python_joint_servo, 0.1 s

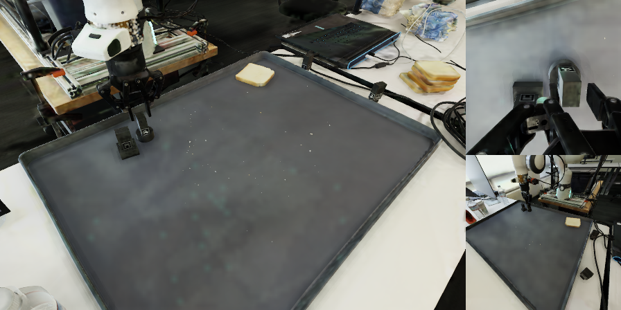R joints -3 4 -22 -154 5 159 -15, 369 -180 64, -1 0 -100, 25 97 0, 36. Camera 893 -380 466, -50 48 -72, 67 74 3
arm.servo_j([-0.051, 0.074, -0.387, -2.693, 0.086, 2.783, -0.260])
arm.gripper.move(0.036)

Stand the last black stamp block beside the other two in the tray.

arm.servo_j([-0.015, -0.096, -0.368, -2.703, -0.067, 2.652, -0.052])
arm.gripper.move(0.035)
